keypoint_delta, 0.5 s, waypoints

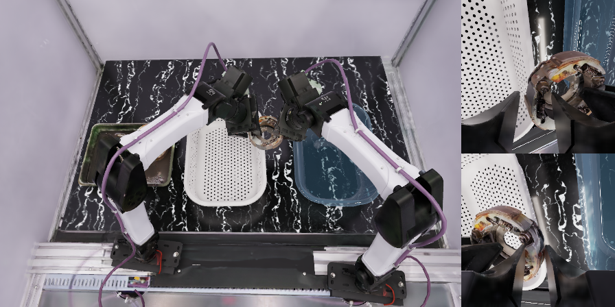R 107 773 481, -14 85 50, 92 30 -24, 24. L 26 785 494, 42 84 34, 90 -42 -8, 40. Camera 973, -4 88 48, 100 4 0

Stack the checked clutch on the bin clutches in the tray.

R500503500525509491480494502 L499500498501499503493502502
